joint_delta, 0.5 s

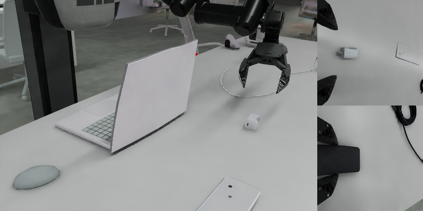R joints 37 -14 -54 -105 -2 40 50, 153 -618 14, 55 -9 -83, -16 -99 0, 62. L joints -23 35 -10 -75 -9 10 -81, 497 251 90, 15 -69 -71, -98 -22 0, 92. Camera 753 -629 443, -53 73 -43, 80 60 3

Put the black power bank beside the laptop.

R519497471427490566522459
